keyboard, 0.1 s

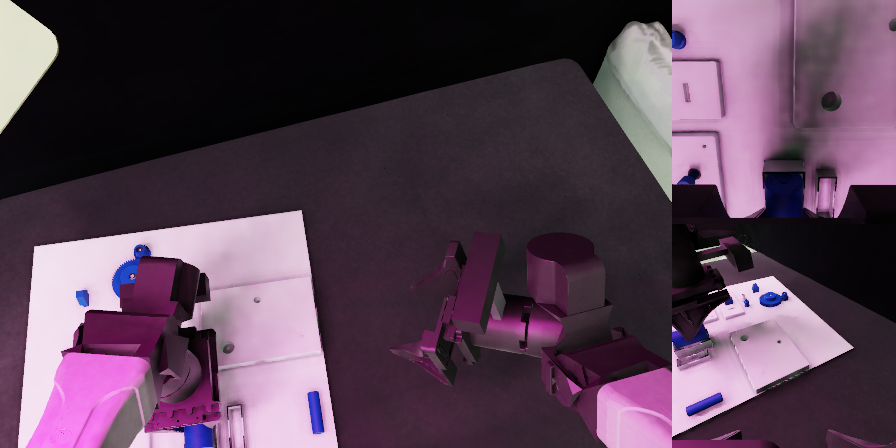R 93 661 217, -86 42 30, 33 0 94, 73. L -158 719 111, -1 100 9, 99 -1 16, 29. Camera 769, 1 89 46, 100 -1 0

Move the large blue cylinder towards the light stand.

L> f6 s1 x29
